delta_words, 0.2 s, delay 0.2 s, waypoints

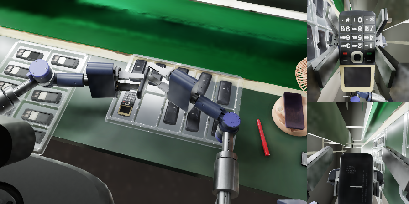R -2 880 718, -79 -2 61, 0 100 4, 65. L -40 880 677, 100 2 -1, 2 -100 -1, 48. Camera 1040, 0 83 56, 100 0 0

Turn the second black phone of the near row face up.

R right 70 near 40 tipnear 6 tipright 21 close 1 L down 25 tipaway 6 tipleft 23 close 12
